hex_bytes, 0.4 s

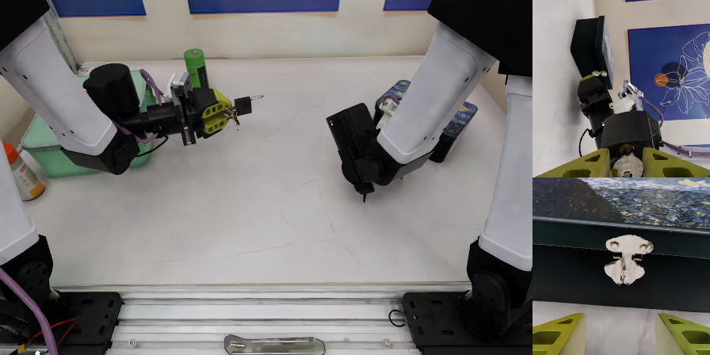R 263 444 493, 63 33 70, 75 -7 -65, 36. L -81 341 481, 95 4 31, 6 -100 -6, 16. Camera 477, -2 74 67, 100 3 0

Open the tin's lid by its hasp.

7F17FB83A80987A7FC9BA800800800800800800FFF
